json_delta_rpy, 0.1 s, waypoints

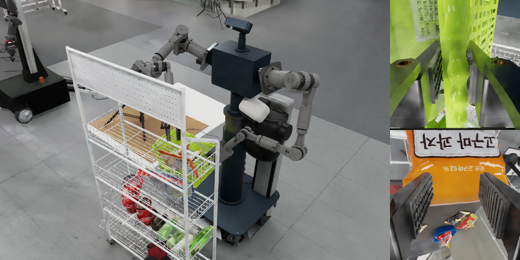R 564 87 236, 38 45 -80, -35 88 33, 41. L 214 -3 -169, 10 -60 -80, -11 79 -61, 17. Camera 1488 1054 1192, -61 -55 -56, -67 74 0

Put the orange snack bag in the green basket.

{"right": {"position": {"x": 44.0, "y": 29.7, "z": 4.9}, "rotation": {"roll": 3.9, "pitch": -5.2, "yaw": 1.3}}, "left": {"position": {"x": -0.3, "y": -0.4, "z": 0.5}, "grip": 0.00}}
